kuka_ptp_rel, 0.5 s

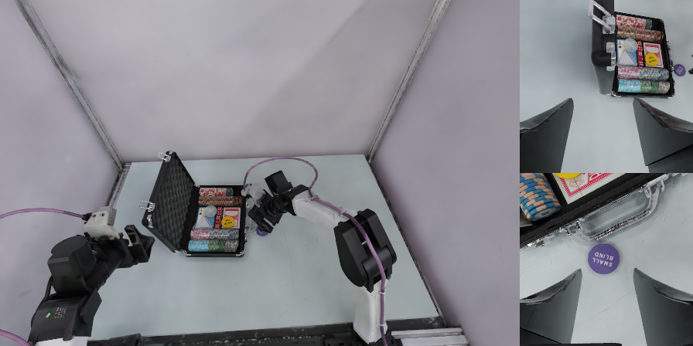R joints 28 115 84 -30 -19 -30, 395 -56 63, 26 51 -82, 89 -46 0, 61. L joints 6 37 44 -33 12 -7, 246 291 241, 90 -13 -41, -5 -98 21, 70. Camera -79 -14 869, 66 -3 -75, -5 -100 0

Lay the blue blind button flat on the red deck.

R: PTP_REL {A1 -0.08, A2 -0.03, A3 -1.44, A4 1.57, A5 -0.27, A6 -0.14}
R: GRIP(62.1)
L: GRIP(70.4)
